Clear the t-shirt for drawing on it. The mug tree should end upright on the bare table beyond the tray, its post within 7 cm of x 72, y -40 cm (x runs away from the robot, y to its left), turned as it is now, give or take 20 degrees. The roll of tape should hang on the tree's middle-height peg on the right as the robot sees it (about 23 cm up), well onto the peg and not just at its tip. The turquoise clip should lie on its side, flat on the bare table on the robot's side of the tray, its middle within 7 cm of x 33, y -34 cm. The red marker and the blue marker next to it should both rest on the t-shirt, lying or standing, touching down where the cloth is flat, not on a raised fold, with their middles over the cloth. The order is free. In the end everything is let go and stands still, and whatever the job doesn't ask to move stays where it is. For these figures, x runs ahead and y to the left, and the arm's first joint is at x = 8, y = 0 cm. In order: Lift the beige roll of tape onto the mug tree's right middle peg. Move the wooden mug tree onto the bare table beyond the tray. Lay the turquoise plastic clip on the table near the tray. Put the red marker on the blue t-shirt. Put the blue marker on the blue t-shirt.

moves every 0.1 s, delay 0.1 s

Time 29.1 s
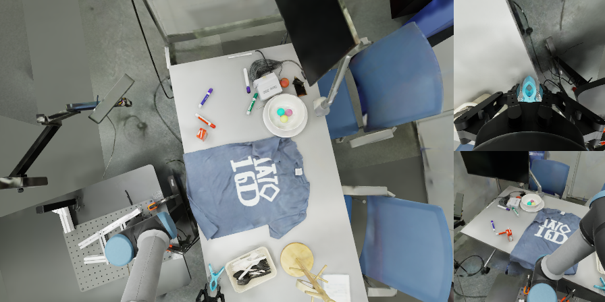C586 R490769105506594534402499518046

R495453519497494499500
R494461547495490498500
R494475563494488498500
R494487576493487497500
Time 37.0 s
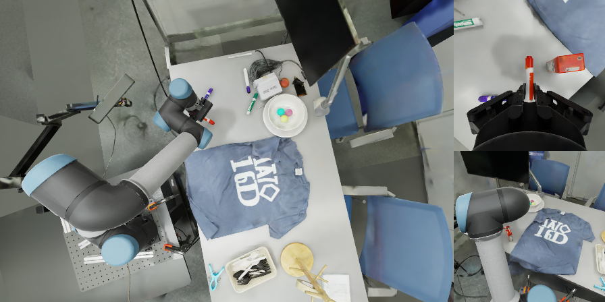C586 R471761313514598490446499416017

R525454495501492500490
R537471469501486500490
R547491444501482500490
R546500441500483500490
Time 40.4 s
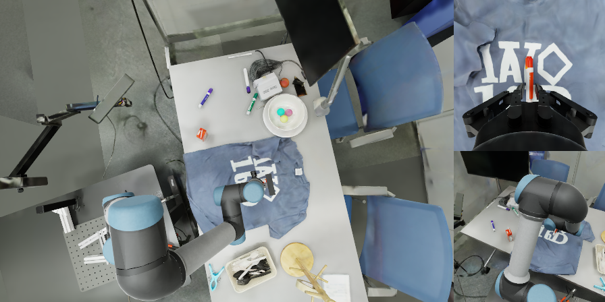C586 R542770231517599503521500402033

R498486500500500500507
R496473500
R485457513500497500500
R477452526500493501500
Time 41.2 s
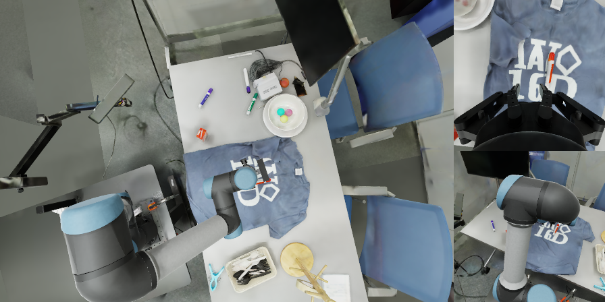C586 R528754248512599504536500407046

R461485569498482502500
R461485570498482502500
R461486570497483502500
R460489570497484502500
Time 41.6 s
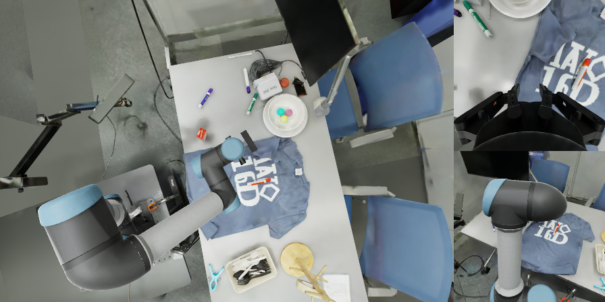C586 R513749272508600504556499417046

R460492569497484502500
R460494569498484503500
R460495569498484503500
R460496570498484503500
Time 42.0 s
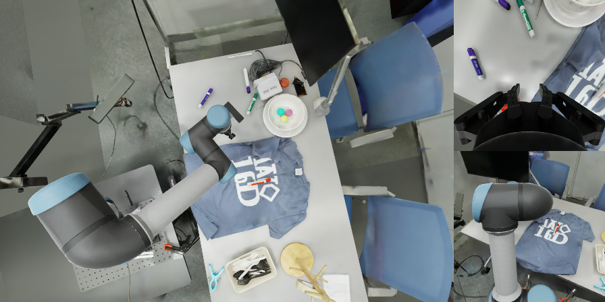C586 R498747297504600502571499430046

R460499571498485502500
R460502571498487502500
R462508566499491501500
R465511560499495501500
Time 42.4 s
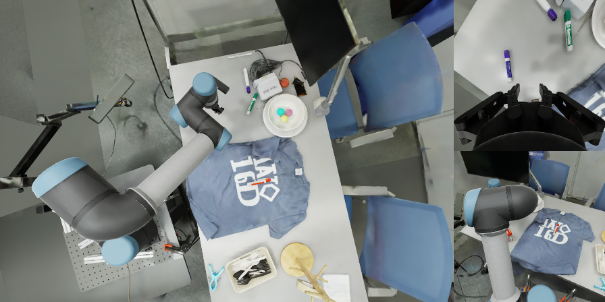C586 R483747322501600500582500443046

R473513545
R480510534
R491506517
R496502508
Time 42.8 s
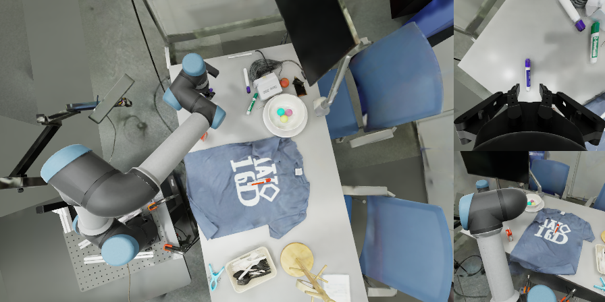C586 R474751337500600499584500446046

hold
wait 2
R500510501
R500520500501499500500
R500532499
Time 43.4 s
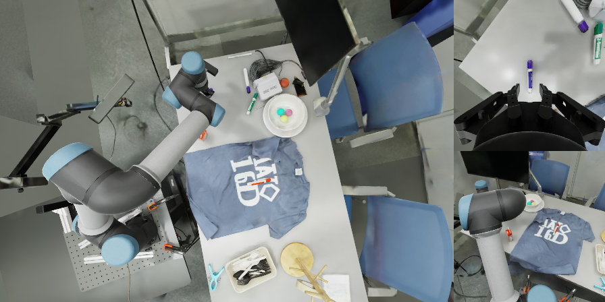C586 R474752338500600500584500446046

R500536498
R501539498499499500500
R501538498
R501530498
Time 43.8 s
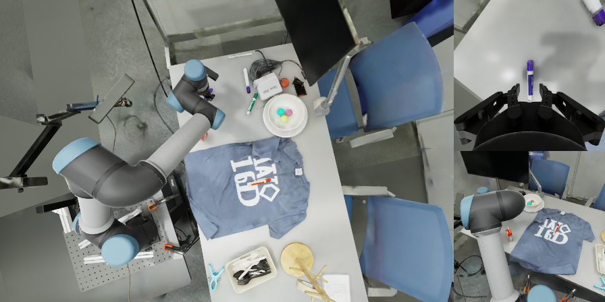C586 R474765338500600500585500447046

R500523498
R500513498
R500507498
R500502499
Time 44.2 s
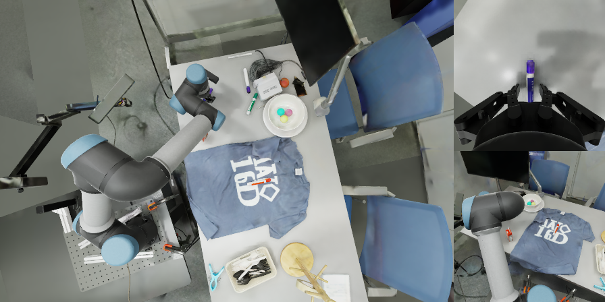C586 R474772338500600500585500447046

R500502499
R501502499
R501501499
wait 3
R500500499500500500460
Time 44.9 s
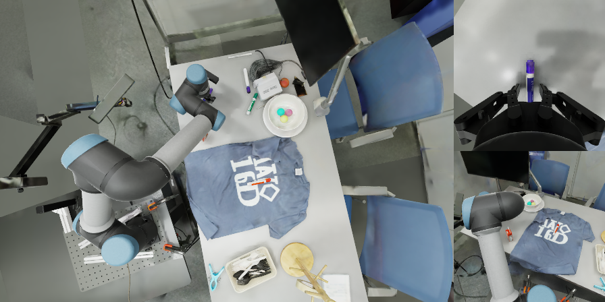C586 R474772338500600500585500447046

R500500499500500500460
R500500499500500500460
R500499500500500500471
R500499500500500500483
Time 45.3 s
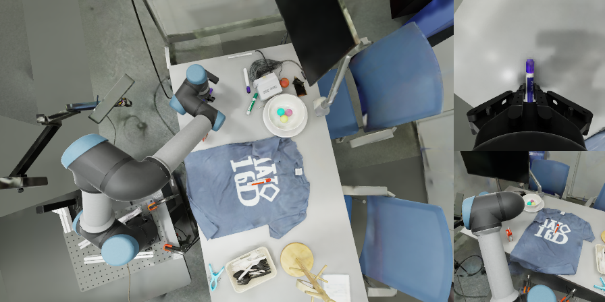C586 R474772338500600500585500447017

R500499500500500500483
R500499500500500500483
R500498500
R500491500
R501483500
R501478501
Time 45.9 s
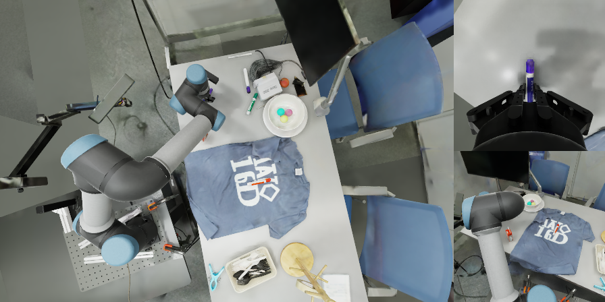C586 R473771338500600499585500447017

R501477502
R501484502
R501490502
R501495502
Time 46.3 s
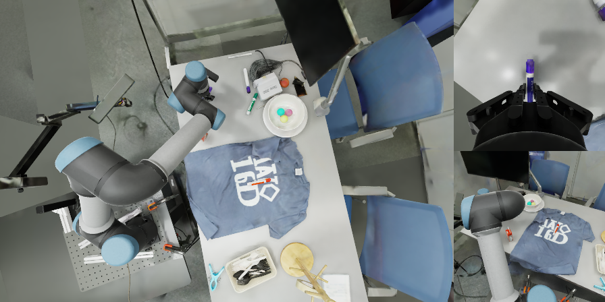C586 R473766337499600499585500447017

R501496502
R501497502
R500498501
hold
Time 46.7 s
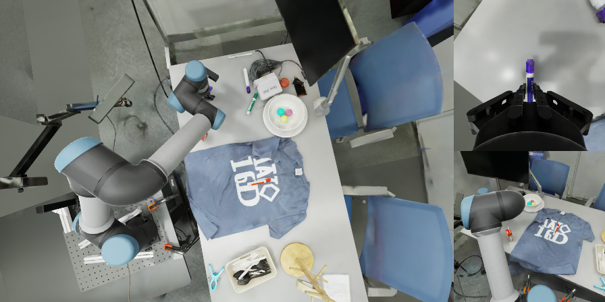C586 R474765338500600499585500447017

hold
hold
hold
R505493493
R510485485
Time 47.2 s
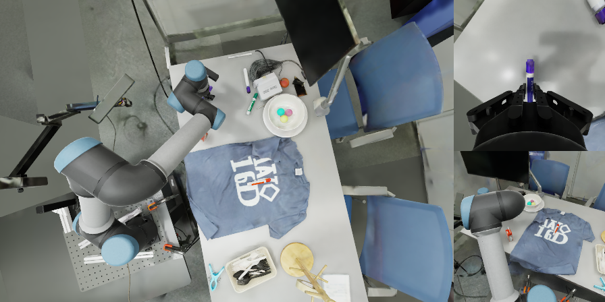C586 R474764338500600500585500447017

R522474469500502500490
R529470459500504500490
R538476446500510500490
R542485440500514500490
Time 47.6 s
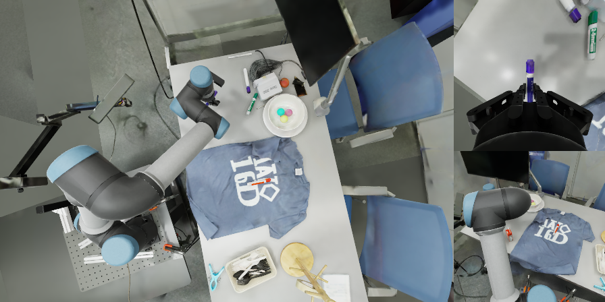C586 R480757329500600500584500446017

R545495435500519500490
R545498436500520500490
R545500436500521501490
R545500436500520501490
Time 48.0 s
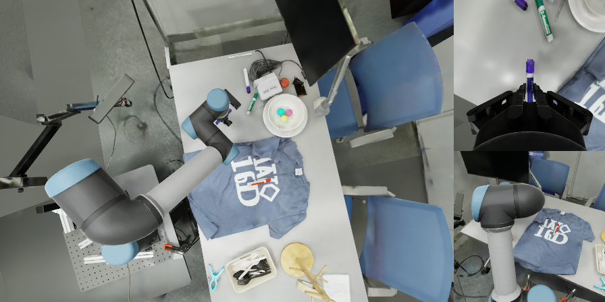C586 R498753305500600500569500427017

R545499435500520500490
R544500436500520500490
R545500436500521500490
R545500436500521501490
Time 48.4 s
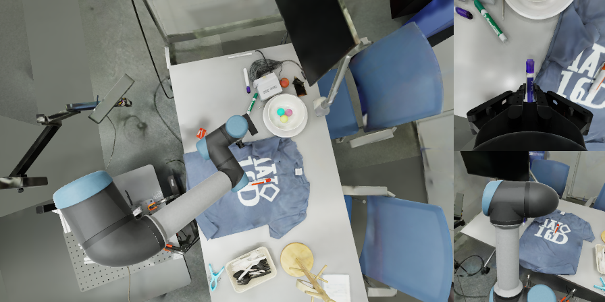C586 R513752285500600500551500414017

R544503436500520500490
R544506436500519500490
R540521441500513500490
R537533445500508501490
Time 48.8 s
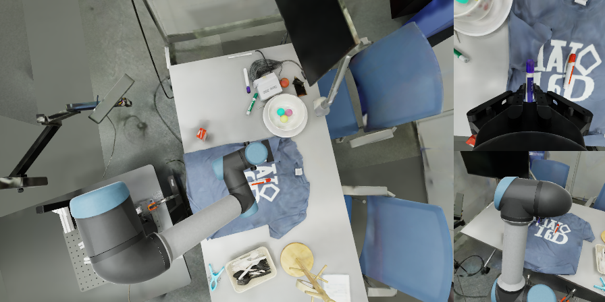C586 R531753260501600500526500403017

R527543459
R520542468
R508536484
R502529492
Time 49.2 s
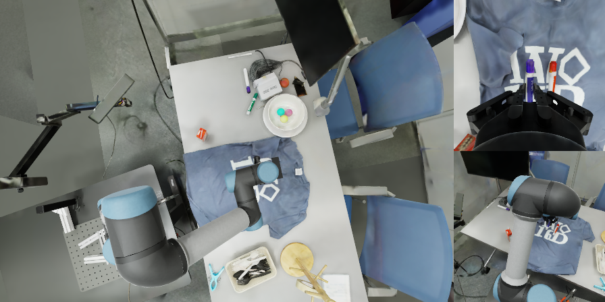C586 R542765246501600500521500402017

R498517499
R498511499
R497506499
R497506499
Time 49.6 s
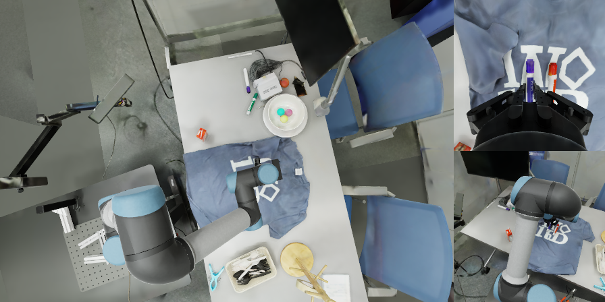C586 R543770245501600500521500402017

R497505499
R498505499
R498504500
R499503500
hold
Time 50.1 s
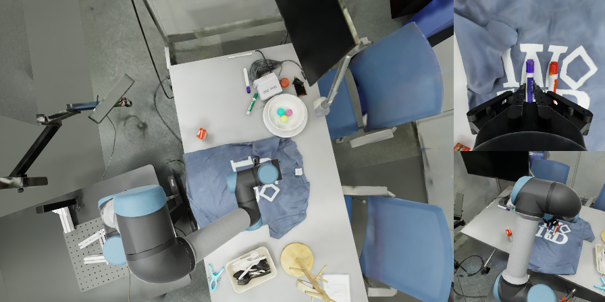C586 R542771245500600500522500402017

hold
hold
hold
R500499500500500500531
R500499500500500500531
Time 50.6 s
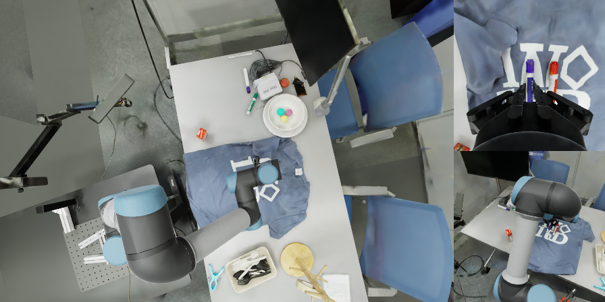C586 R542771245500600500522500402017

R500499500500500500531
R500498500500500500521
R500488500500500500508
R500477500
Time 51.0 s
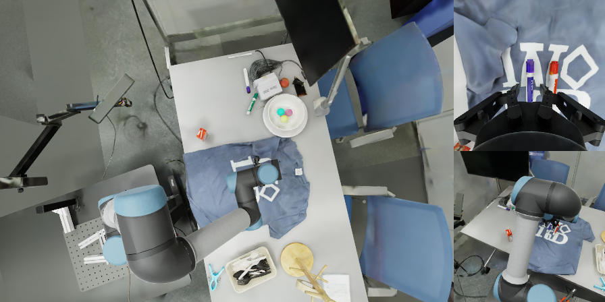C586 R542771245499600500522500402048

R501458500
R502447501
R503434501
R503429501
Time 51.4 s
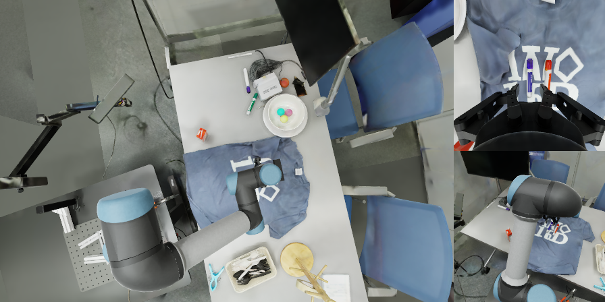C586 R541758245499600500522500402048

R502431500
R502437501
R502453501
R502463501
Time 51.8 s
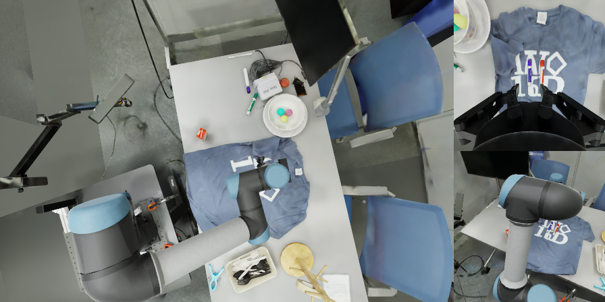C586 R542736245499600500522500402048

R501480500
R501488500
R501495500
R501495501
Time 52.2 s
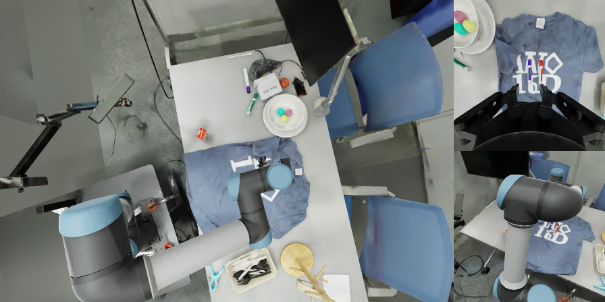C586 R542730245499600500522500402048

R501495501
R501496500
R501498500
hold
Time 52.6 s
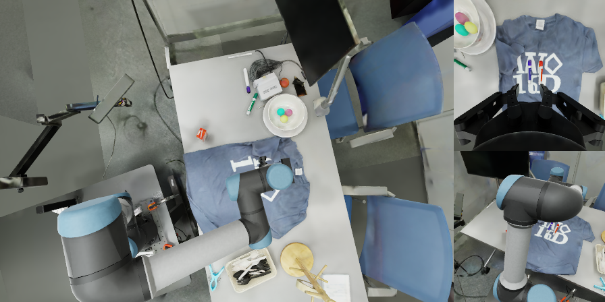C586 R542729245499600500522500402048

hold
hold
hold
hold
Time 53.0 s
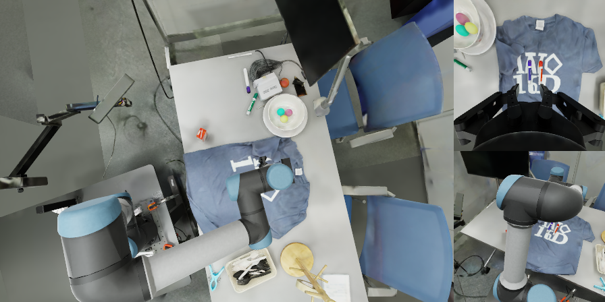C586 R542728245500600500522500402048

hold
hold
hold
hold
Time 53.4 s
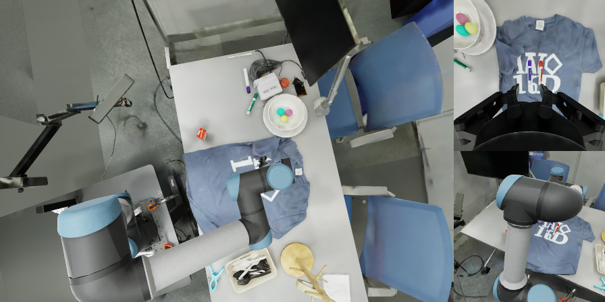C586 R542728245500600500522500402048

hold
hold
hold
hold
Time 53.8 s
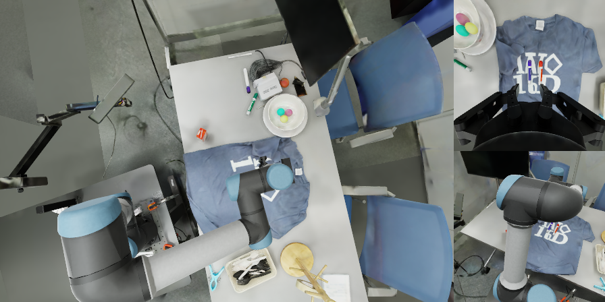C586 R542728245500600500522500402048

done
